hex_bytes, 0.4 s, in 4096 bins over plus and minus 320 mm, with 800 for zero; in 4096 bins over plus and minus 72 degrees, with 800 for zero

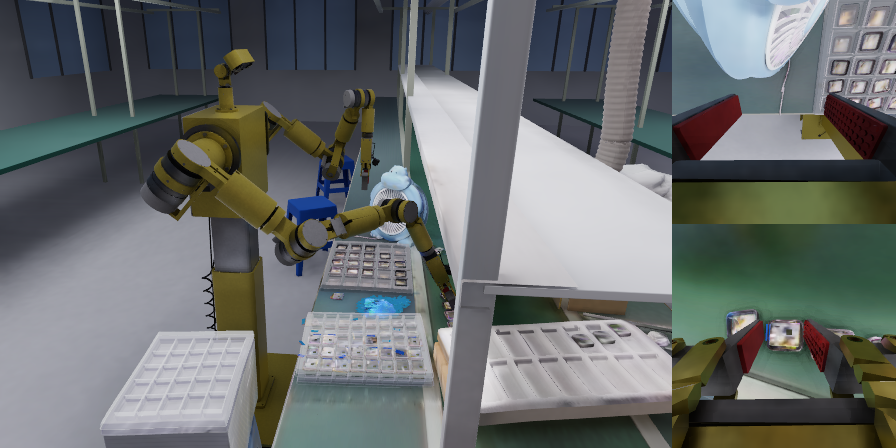R 348 734 1342, 44 88 20, 16 14 -98, 45. L 116 543 1920, -2 100 0, -12 0 -99, 83. Camera 761, 0 34 94, 100 0 0

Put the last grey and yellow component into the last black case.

8097E77757FF7FB7FA573800800800800800800000
